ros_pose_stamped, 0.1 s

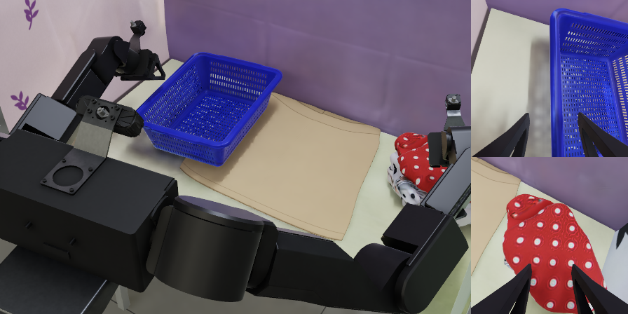R 723 -449 168, 65 15 -75, 34 -93 11, 45. L 760 277 140, 62 -28 -74, -5 -95 31, 53. Base. Camera -347 -442 1027, 68 30 -66, 41 -91 0
right_pose: {position: {x: 0.7232, y: -0.4492, z: 0.1683}, orientation: {x: -0.917, y: -0.180, z: -0.357, w: 0.010}}
right_gripper: {position: 0.0447}
left_pose: {position: {x: 0.7601, y: 0.2774, z: 0.1396}, orientation: {x: 0.931, y: 0.030, z: 0.326, w: 0.158}}
left_gripper: {position: 0.0529}
base: {forward: 0.0000, left: 0.0000, turn_left: 0.000}

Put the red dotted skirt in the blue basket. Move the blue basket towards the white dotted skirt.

right_pose: {position: {x: 0.7231, y: -0.4514, z: 0.1648}, orientation: {x: -0.919, y: -0.177, z: -0.352, w: 0.007}}
right_gripper: {position: 0.0460}
left_pose: {position: {x: 0.7601, y: 0.2776, z: 0.1385}, orientation: {x: 0.931, y: 0.029, z: 0.327, w: 0.158}}
left_gripper: {position: 0.0544}
